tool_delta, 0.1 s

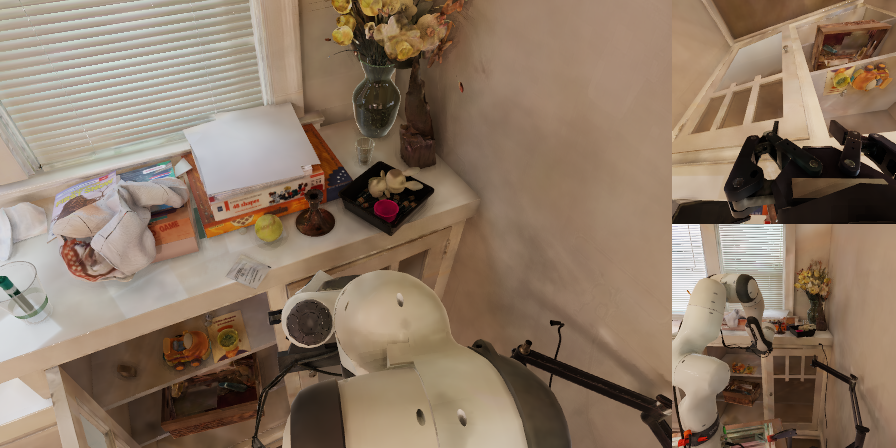R -78 851 533, -11 82 56, -98 -1 -18, 86. Camera 749, 0 72 69, 100 0 0

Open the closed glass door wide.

R495493539501495500501
